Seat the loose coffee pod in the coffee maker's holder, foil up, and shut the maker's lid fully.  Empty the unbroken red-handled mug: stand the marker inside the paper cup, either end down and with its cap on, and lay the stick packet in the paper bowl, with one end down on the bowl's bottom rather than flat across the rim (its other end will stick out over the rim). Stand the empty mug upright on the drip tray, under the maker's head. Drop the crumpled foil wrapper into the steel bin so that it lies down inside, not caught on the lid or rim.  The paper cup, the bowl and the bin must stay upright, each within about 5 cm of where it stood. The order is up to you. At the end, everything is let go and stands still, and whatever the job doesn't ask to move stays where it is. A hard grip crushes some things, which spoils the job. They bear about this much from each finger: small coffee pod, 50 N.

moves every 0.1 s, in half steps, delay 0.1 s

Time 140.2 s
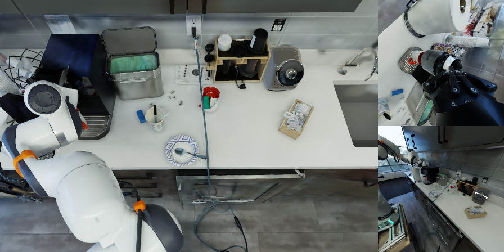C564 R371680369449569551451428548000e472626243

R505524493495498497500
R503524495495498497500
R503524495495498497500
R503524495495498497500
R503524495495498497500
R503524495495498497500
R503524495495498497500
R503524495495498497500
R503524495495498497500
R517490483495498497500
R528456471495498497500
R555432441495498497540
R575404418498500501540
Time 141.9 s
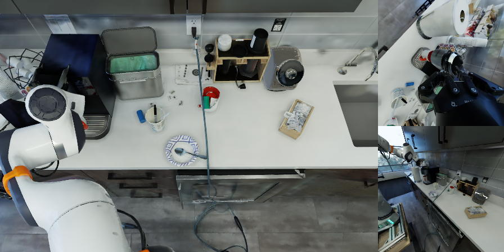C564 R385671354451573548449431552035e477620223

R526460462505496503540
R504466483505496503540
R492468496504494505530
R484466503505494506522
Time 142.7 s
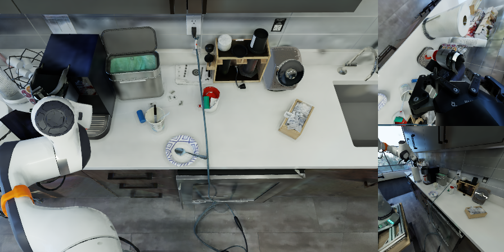C564 R391668346451572549449431551088e480619212

R488482508
R491494505
R495502504
R498506504
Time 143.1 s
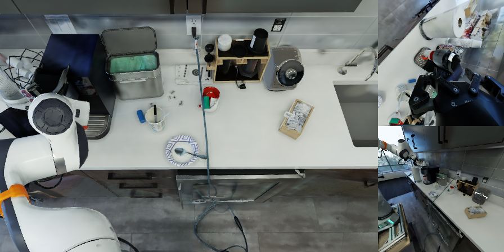C564 R390664347449570550450429549088e480619212

R498506504
R498504504
hold
hold
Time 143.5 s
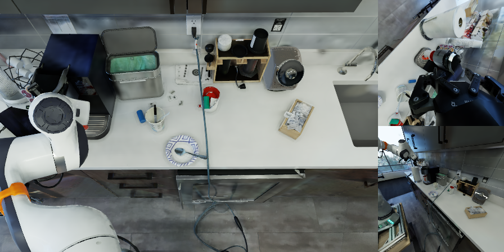C564 R389665347449571549450429550088e480619213

hold
hold
hold
hold
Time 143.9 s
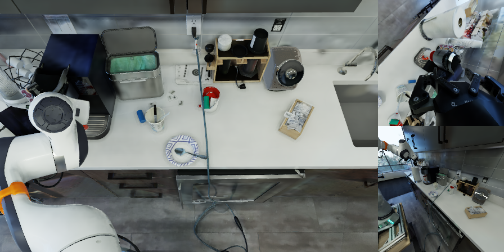C564 R389665347449571549450429550088e480619213

hold
hold
hold
hold
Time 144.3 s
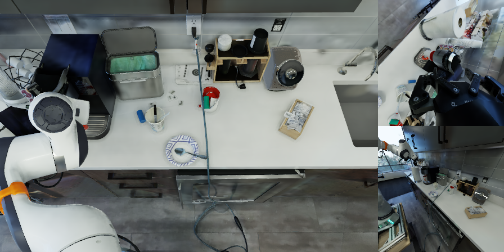C564 R389665347449571549450429550088e480619213

hold
hold
hold
hold
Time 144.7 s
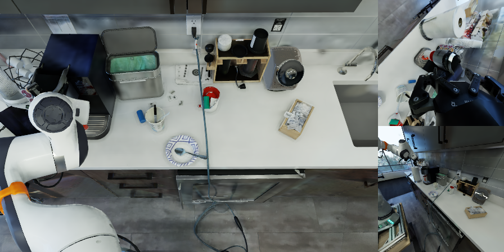C564 R389665347449571549450429550088e480619213

done
